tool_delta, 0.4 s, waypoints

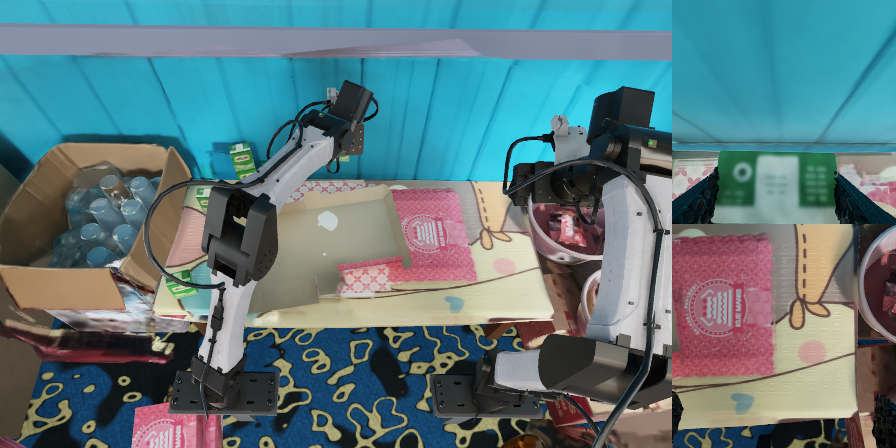R 363 536 421, 2 88 47, 100 0 -3, 94. L 18 654 666, 2 71 70, 100 -1 -2, 49. Camera 854, 1 83 55, 100 -1 0

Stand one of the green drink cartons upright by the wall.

L457514568503499501493
